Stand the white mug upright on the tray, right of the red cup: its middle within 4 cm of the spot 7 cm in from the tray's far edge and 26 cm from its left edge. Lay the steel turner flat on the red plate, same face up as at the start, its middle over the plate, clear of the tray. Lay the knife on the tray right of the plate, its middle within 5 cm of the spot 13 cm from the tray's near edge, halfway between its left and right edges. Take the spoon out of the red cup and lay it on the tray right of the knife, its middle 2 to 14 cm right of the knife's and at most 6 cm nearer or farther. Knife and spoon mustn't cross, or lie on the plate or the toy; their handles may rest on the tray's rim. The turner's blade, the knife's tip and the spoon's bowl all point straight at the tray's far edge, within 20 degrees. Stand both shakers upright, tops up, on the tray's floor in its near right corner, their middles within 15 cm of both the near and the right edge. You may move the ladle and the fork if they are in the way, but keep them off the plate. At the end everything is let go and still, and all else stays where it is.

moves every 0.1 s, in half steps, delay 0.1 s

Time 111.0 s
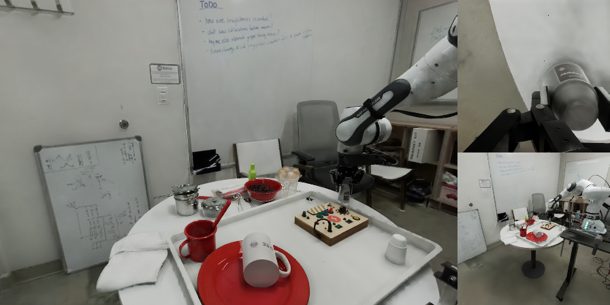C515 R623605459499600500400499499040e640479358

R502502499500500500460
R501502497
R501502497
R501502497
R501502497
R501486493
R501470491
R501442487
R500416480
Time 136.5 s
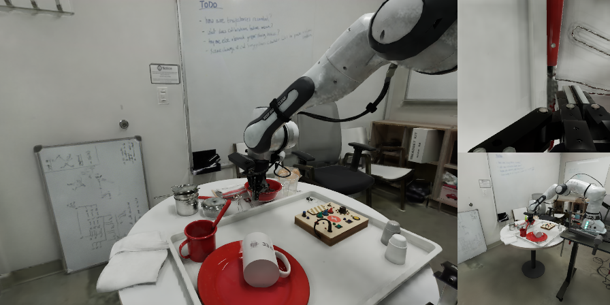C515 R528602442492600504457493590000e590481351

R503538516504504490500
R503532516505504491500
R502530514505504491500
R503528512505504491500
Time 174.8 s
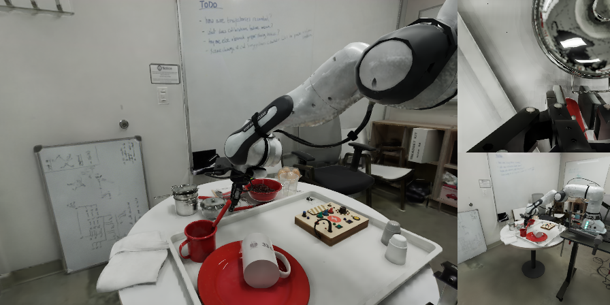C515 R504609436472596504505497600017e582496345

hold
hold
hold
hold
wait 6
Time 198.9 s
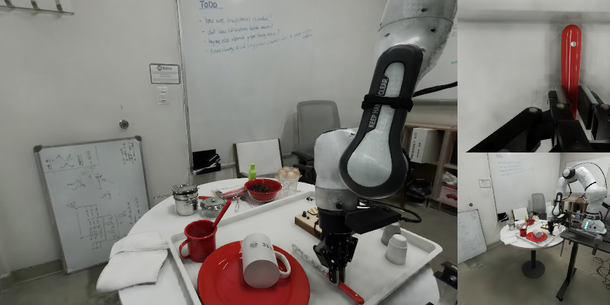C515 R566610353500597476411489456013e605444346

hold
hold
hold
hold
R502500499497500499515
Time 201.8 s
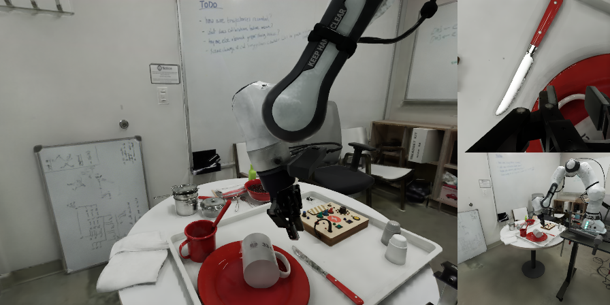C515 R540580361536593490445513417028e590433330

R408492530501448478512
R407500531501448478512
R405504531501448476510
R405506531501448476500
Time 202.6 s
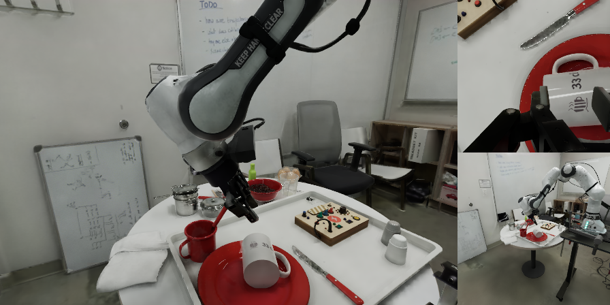C515 R516571367556581516495523403041e571446324

R400522536503448475500
R399524534504448474500
R399524534504448474500
R397524533504448474500
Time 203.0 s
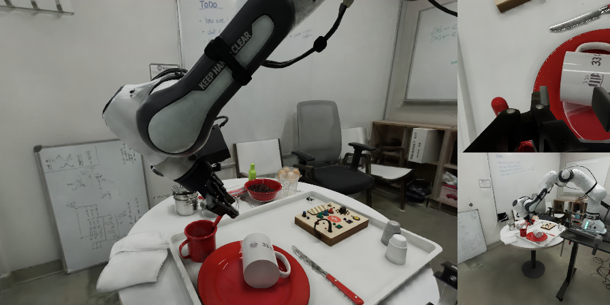C515 R504570371559574532522523405041e562457320

R402526535504448474500
R408526534504450474500
R431526527503462481500
R451534529503472486500
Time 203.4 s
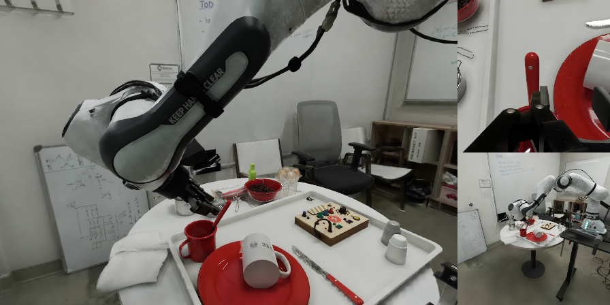C515 R494570374558568545543521412041e556466315

R466538532502478490500
R476534530503484492500
R485536526502488495500
R489536520501490497500
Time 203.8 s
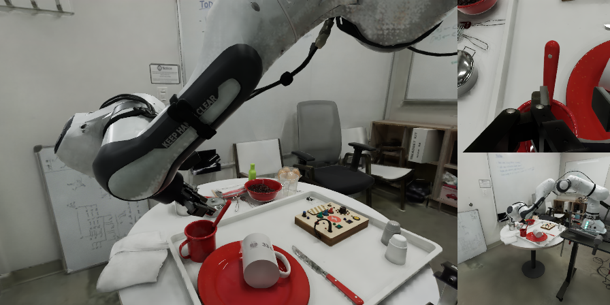C515 R491573378558565550551520416041e553473313

R492534516501490497500
R491534515501490497500
R491534515500490500500
R492536516500492500500
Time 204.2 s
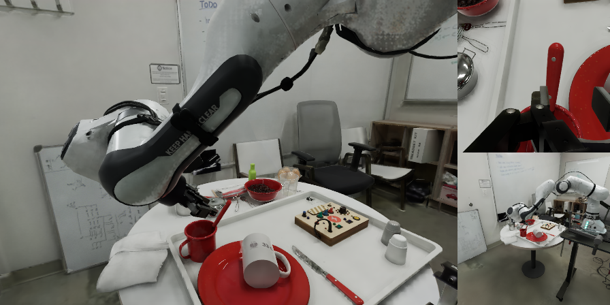C515 R493574379559563550551519416041e553474314

R492536516500490500500
R488534514501490502500
R483532511501490502500
R482530508499490503500
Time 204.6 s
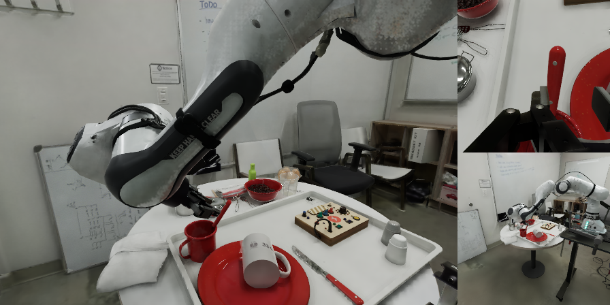C515 R494575381559563550551519416041e554475314

R481528506499490503500
R481528506499490503500
R481528506499490503500
R484524504501492502500
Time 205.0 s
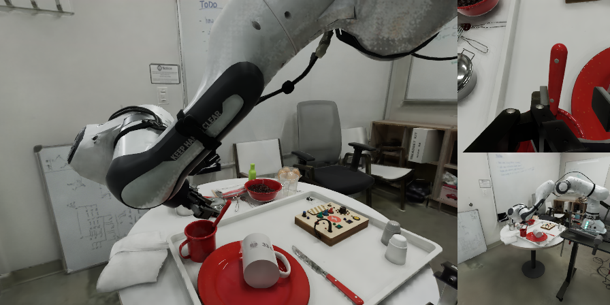C515 R493577381558564551552519417041e554476314

R488516503500494500500
R490506502
R492498501
R496496500
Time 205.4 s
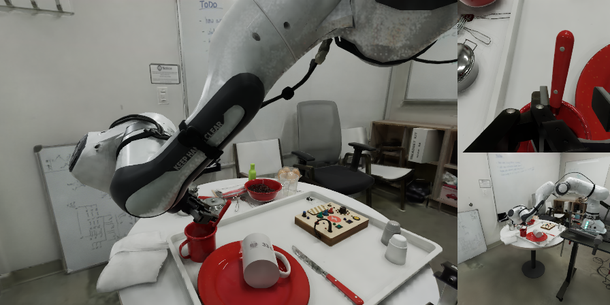C515 R492579381556564552554519418041e553478314

R500496500
hold
R504498500
R504500498
R504500498
R503500497
R504500498
R504500498
R503500497
R503500497
R503500497
R503500497
R503498497
hold
R507502506490510508500
R510506513481520517500
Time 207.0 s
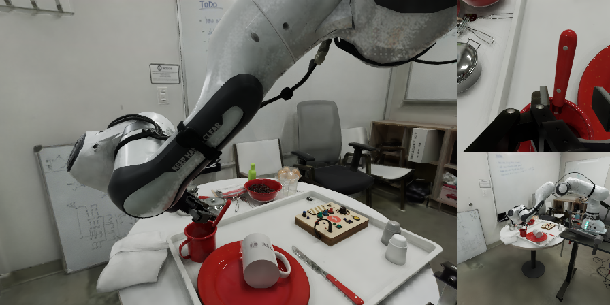C515 R491579382557564552554519418041e554478315

R513510521473528522500
R512512528467532529500
R510518528472526527500
R507524523477520523500
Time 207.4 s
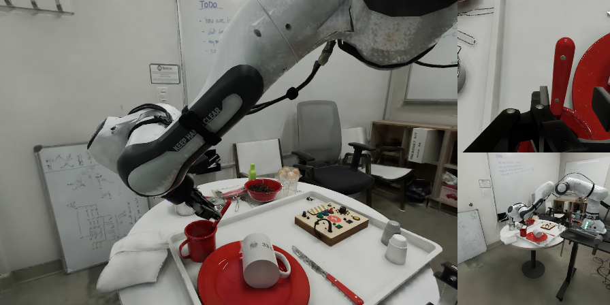C515 R495581385557574535540513409041e556478320

R509534516485510517500
R508542508491504510500
R504540500495502509500
R502534495496500506500
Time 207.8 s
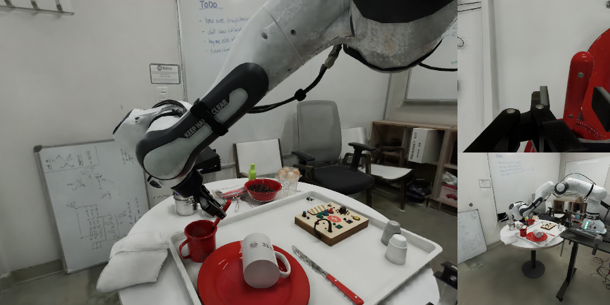C515 R498585389555578529535510407041e559478324

R498522494498500505500
R494512496498500505500
R493508499499500507500
R493506499499500507500
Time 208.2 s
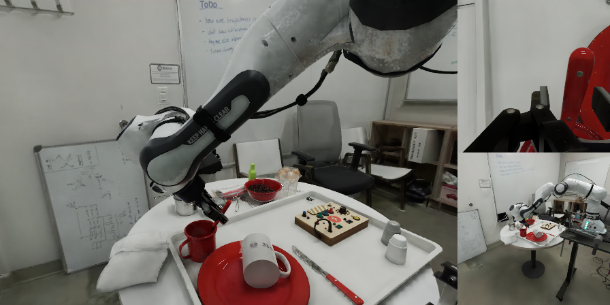C515 R499587388555579528535509407041e559479324

R493506499499500507460
R497504497500500504460
R500502496499502503462
R500498496499502503472
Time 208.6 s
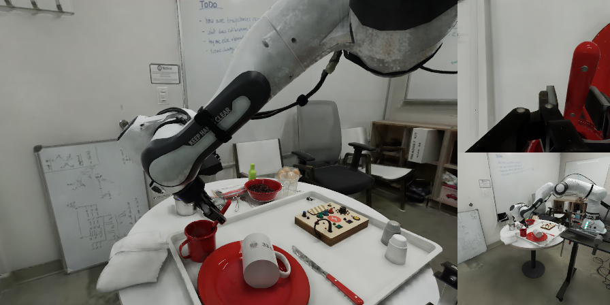C515 R498588388553580528536509407019e560479325

R500496496501502502481
R501494497501502502485
R501494497500502500485
R499494498500500500485
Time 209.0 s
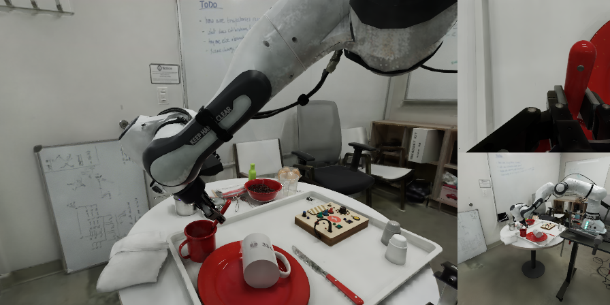C515 R498588388553580528535509407015e560479325

R500496500
hold
hold
hold
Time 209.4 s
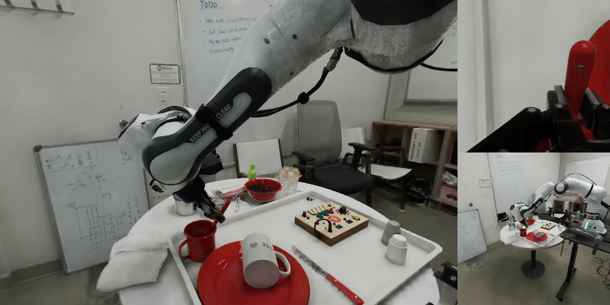C515 R498587388552580528535509407015e560477325

R505484502
R510470502
R515452505
R519440505
R526422504
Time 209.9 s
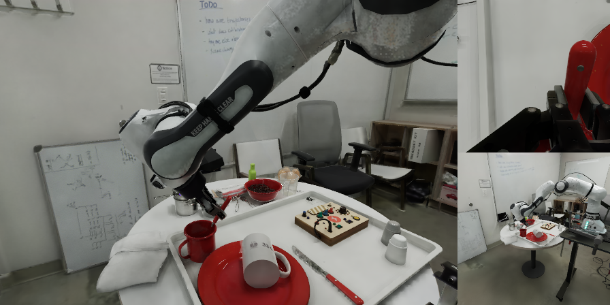C515 R499583389552580528535510407015e561473326

R532408504
R538398502
R541392500
R533422497
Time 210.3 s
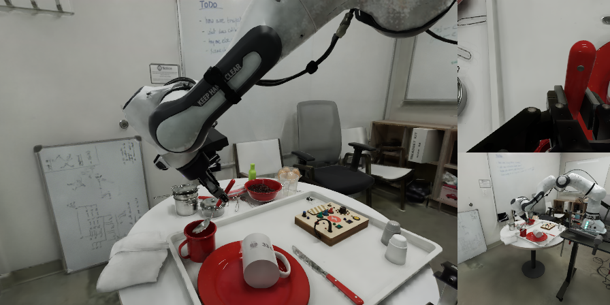C515 R502570390552581528534510407015e565462327

R526452494
R518482490
R510498492
R504504494
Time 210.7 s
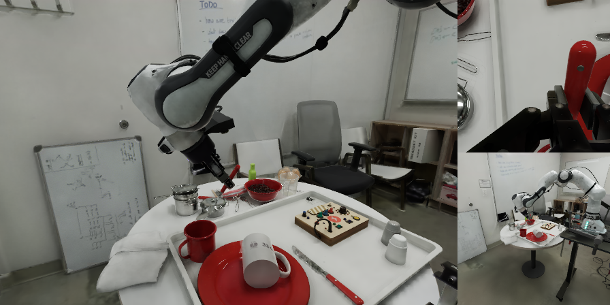C515 R505563390552581528535510407015e568455327

hold
hold
hold
hold
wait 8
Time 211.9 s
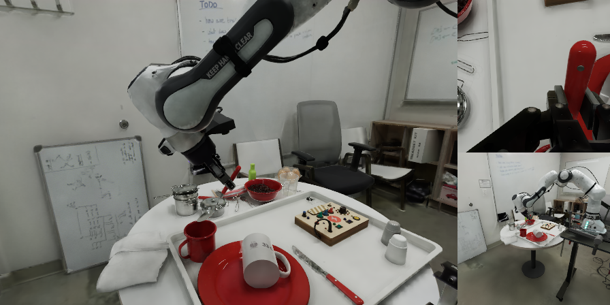C515 R505564390552581528535510407015e568454327

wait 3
R528500488503514507490
R553500478505528517490
R578498469506540526490
R597496462509544531490
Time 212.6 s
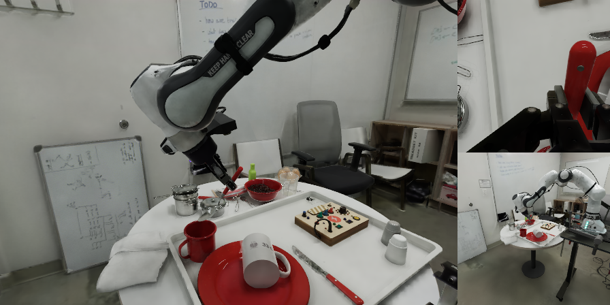C515 R508564388551582524526512404015e571451328

R607490455509546533490
R613488448510548535490
R614492441510548535490
R615494439512548534490
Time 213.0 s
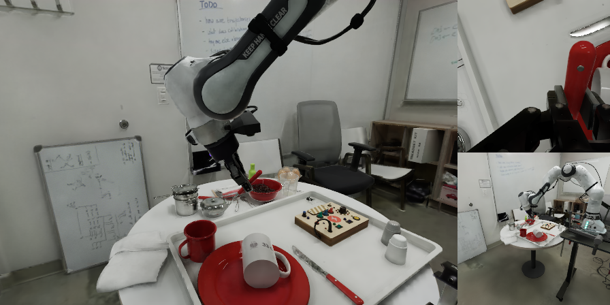C515 R520564385543589516501517401015e581439329

R614502437512548534490
R614508435512548534490
R611516434510548535490
R612522436509550533490
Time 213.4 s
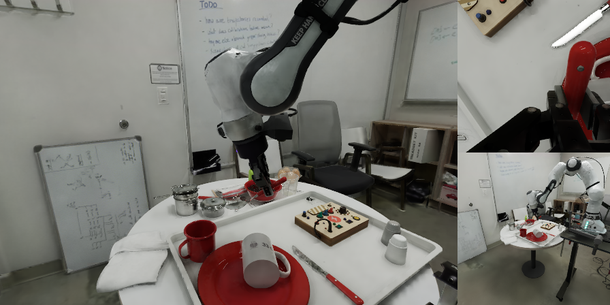C515 R533566380531594512476520405015e592428327

R587514448508538525490
R583520450508536525490
R579524451509538527490
R566520457507532523490
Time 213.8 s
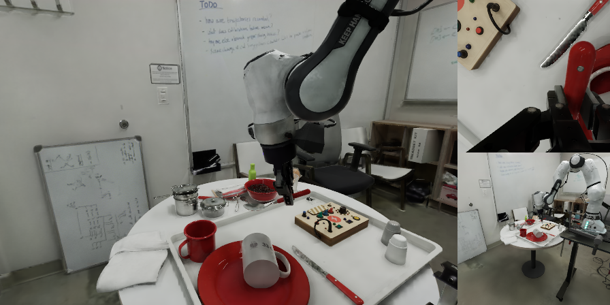C515 R544570375522597510457518412015e599423324

R575528457507532523490
R578534459510534524490
R569532462509530522490
R573540456507532523490
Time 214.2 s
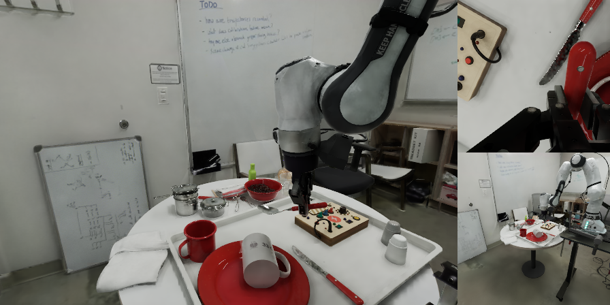C515 R554576371514599510442516420015e601421324

R571544453506534526490
R561540455506532524490
R561548448504532524490
R554552447504532524490
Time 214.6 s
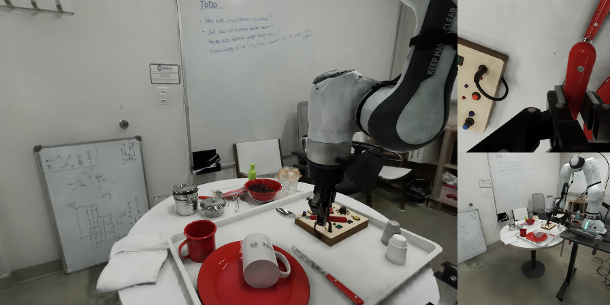C515 R564582369505599513429513430015e600422325

R540544451501526519490e416534490
R534542451498524516490e385546475
R536550452498528520490
R548562449499534524490
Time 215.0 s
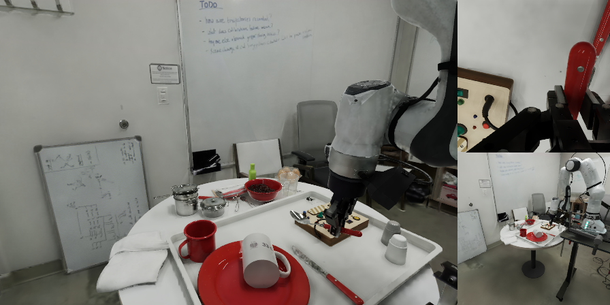C515 R569587366499599516422509439015e591427323

R550560455500532522490e358610473
R551574461499524513490
R546574470499514509490
R536558478499508507490
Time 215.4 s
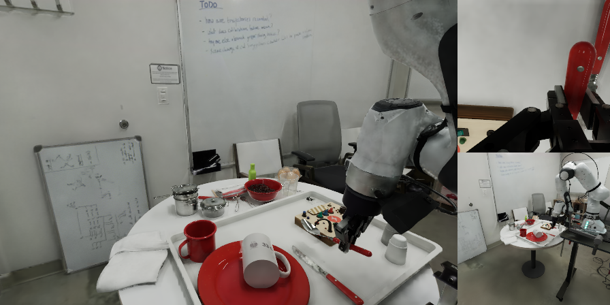C515 R574597362493598518413503450015e572440320

R526550480499506507490
R515540479497504508490
R509534481497502508490
R506530482497502508490
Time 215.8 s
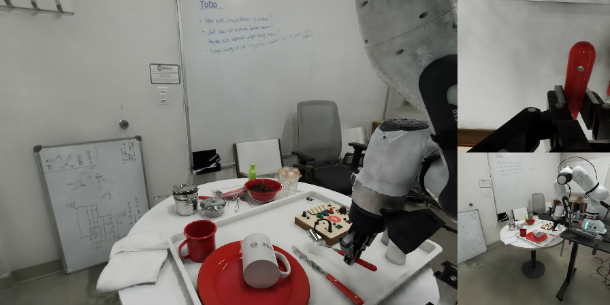C515 R577604361493598518412503452015e570447325

R505526485497502508490
R503522486499502507490
R503520488499502507490
R502520488498502505490
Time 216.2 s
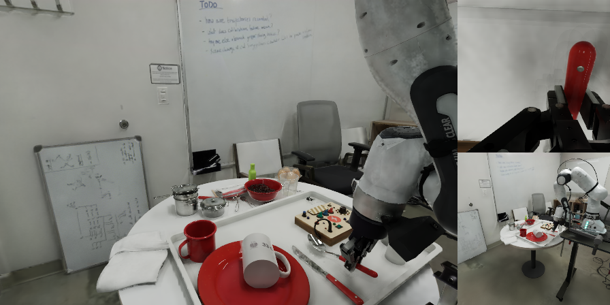C515 R577607361493598518412502452015e572449328

R502522488498502505490
R503518488498502505490
R503514488
R503510488498502505490
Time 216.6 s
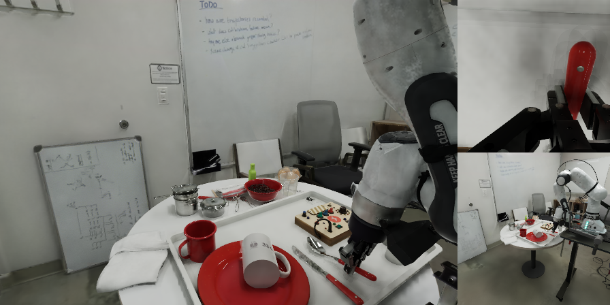C515 R577609361493598517412502452015e572451330

R503506488499502507490
R503504488499502507490
R505504487499502507490
R506502489
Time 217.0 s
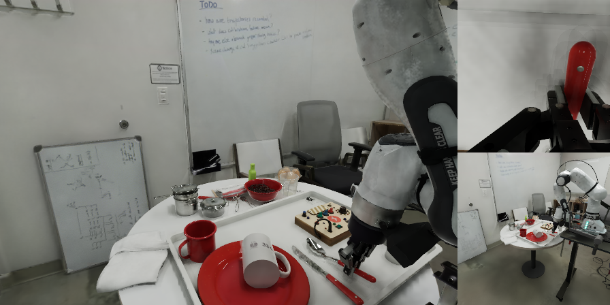C515 R577610361491598517412501452015e573452331

R508502488
R506500489
R502498490
R498496494
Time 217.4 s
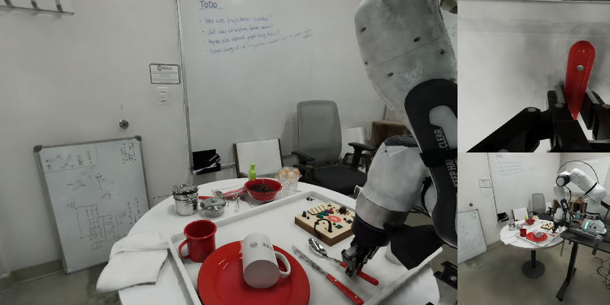C515 R578610359490598516412499453015e574452332

R497496497
R496496502
R494496502
R494496502
R494496502
R494496502
R495496504
R495496504
R497496503
R497496503
R498496505
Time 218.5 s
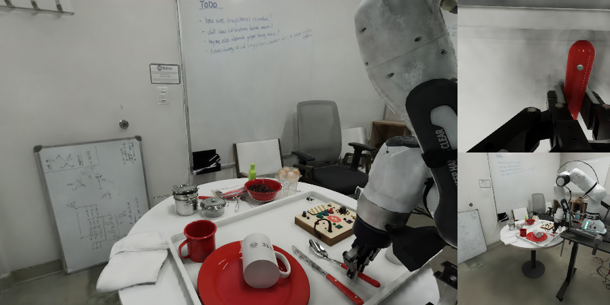C515 R578610359490598516412499453015e574452332

R498496505
R500496504
R500496504
R500498504
R501498502502500499514
R501498502502500499514
R500498500499500498514
R498500494497498499506
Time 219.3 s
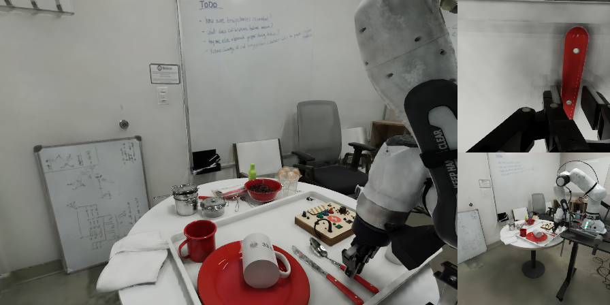C515 R578610360490598518412500453029e574452332

R499500492e498498496
R505504491e497500497
R510506492
R510506492
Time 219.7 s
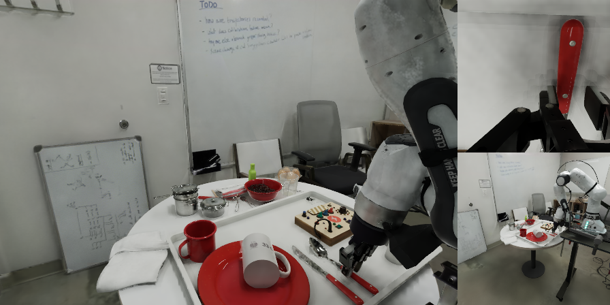C515 R576609360489598518412499452028e574452332

R510506494
R509504496
R508504499
R504504500
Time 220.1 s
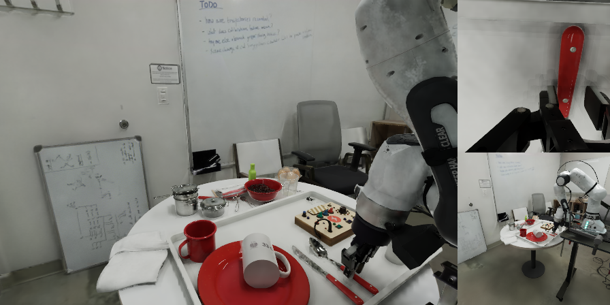C515 R578610359490598517412499452028e574452332

hold
R496472502
R494442502
R479422507492502501500
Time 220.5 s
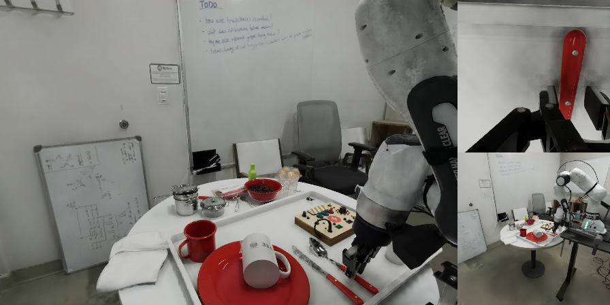C515 R578609359491598516412500452028e576449331

R465410510484504503500
R442416518470506506500
R438430522467506509500e734408566
R445442538472506510500e725442566
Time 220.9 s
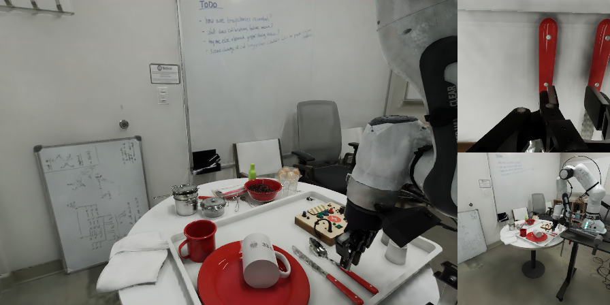C515 R572600357492600504412494454028e590438333

R458456544480504510500e676472552
R444462543476502510500
R451474529480498509500
R428474526472500512500
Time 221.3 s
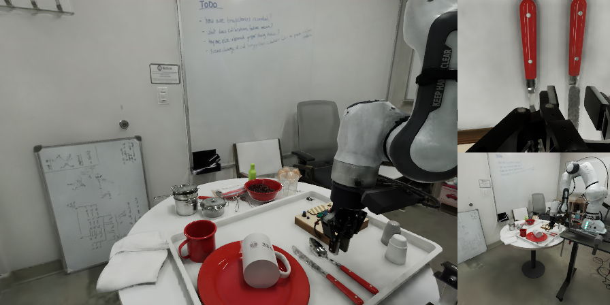C515 R567594362490599493410488458028e614432340

R435484521475500513500
R417486524467502514500
R404486530459504517500
R412490528464502517500
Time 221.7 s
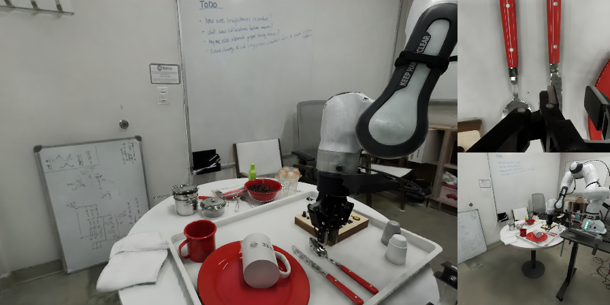C515 R560590364490597480409483461028e624435343

R401488533460504519512
R395486533457506520512
R408488528463504520510
R399486534459506522500
